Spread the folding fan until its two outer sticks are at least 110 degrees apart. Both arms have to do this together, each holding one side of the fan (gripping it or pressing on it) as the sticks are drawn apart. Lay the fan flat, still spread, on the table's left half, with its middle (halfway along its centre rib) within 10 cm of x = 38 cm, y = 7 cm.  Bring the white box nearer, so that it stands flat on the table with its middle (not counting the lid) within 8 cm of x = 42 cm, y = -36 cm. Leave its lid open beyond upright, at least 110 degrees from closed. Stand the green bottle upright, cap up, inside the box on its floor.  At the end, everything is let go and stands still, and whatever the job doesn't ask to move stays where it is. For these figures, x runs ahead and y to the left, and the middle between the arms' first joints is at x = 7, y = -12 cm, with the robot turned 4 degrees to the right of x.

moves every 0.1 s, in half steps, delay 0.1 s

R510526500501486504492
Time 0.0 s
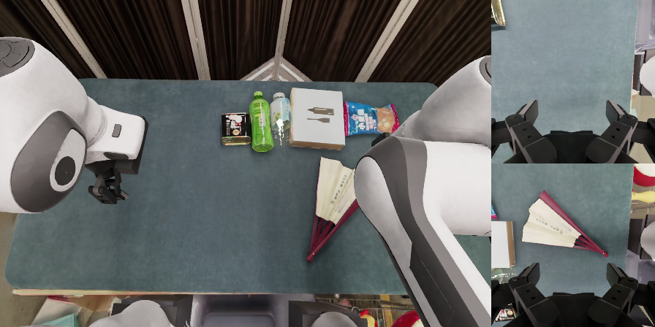C568 R565638294502600498497498400085e557554176 L441640298501600499494499400085e432554181

R521554502502472508492
R529580502504462511487
R533598502505456513493
R533604502505454513488
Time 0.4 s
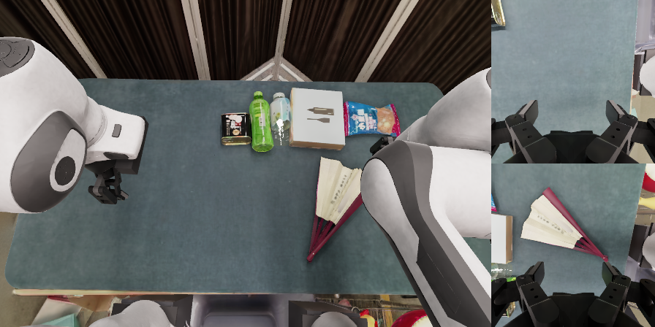C568 R568644294498600500509500400072e559553177 L441640298501600499494499400085e432554181

R531602502505452513493
R529600502504452511487
R529600502504452511492
R529600502504452511487
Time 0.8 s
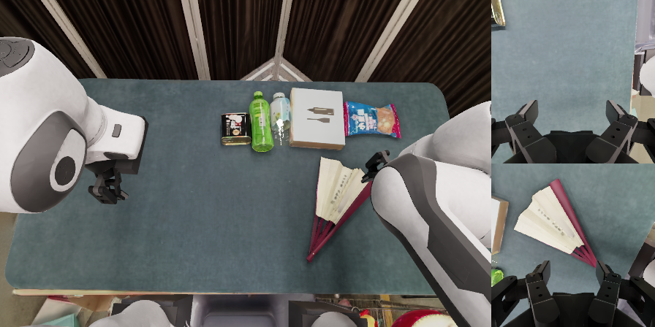C568 R573657294491600501531504405056e563551183 L441640298501600499494499400085e432554181

R531600502504452511492
R529596504504454511487
R525586503504460509492
R517574505502466510495
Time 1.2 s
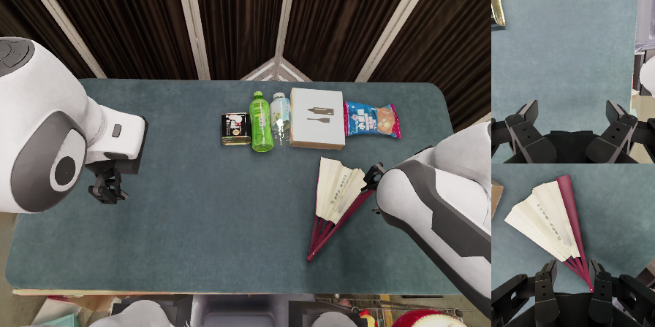C568 R578670294485599500552508415040e567548193 L441640298501600499494499400085e432554181

R509552504502476508500
R505542507501480506493
R506534509503484506493
R506530511503484506495
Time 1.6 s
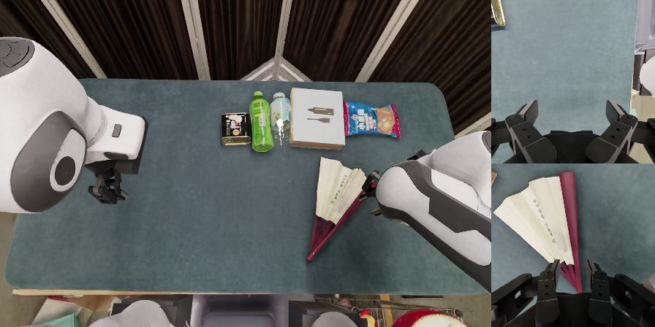C568 R580678294482598498562510422033e569547201 L441640298501600499494499400085e432554181

R508528509503486506500
R508528509503488504500
R508526509503490504500
R507526507501490504500
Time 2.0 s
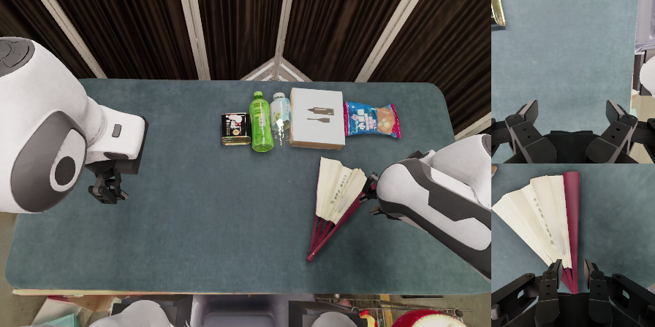C568 R581682294480598498567512427030e570547206 L441640298501600499494499400085e432554181

R507526507501490504500
R505520507501492504500
R504514507
R502510508
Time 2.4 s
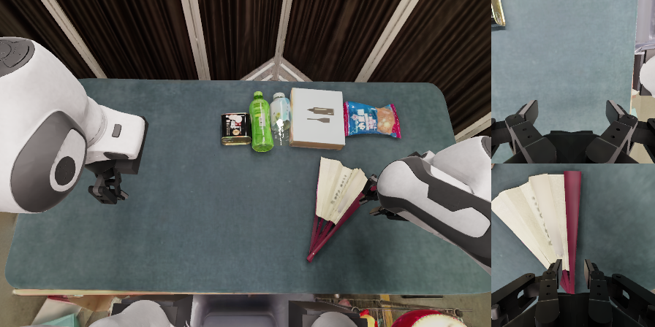C568 R582684294478598497570513429030e570547209 L441640298501600499494499400085e432554181

R500508508
R499506506
R499506506
R501506504
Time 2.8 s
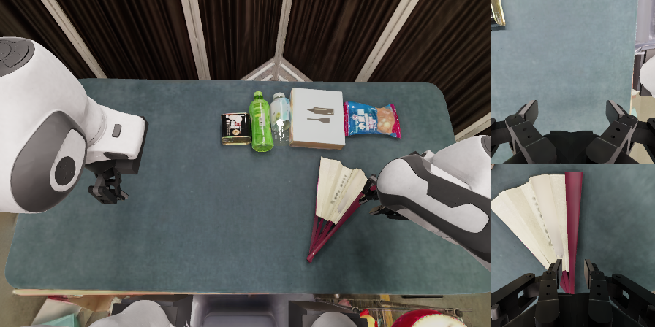C568 R582684295478598497570514430030e570547210 L441640298501600499494499400085e432554181

R501504504
hold
hold
hold
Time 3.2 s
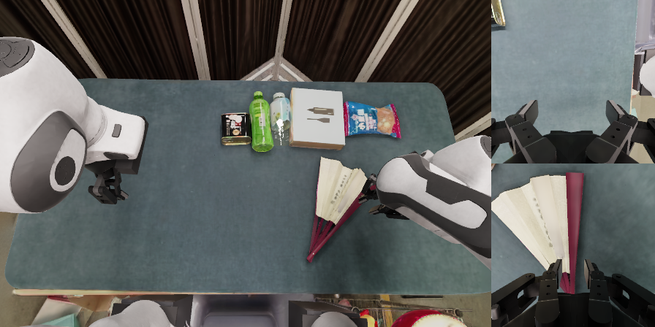C568 R582685295478597497570514430030e570547212 L441640298501600499494499400085e432554181

hold
hold
R481520485
R464542472
R461546467
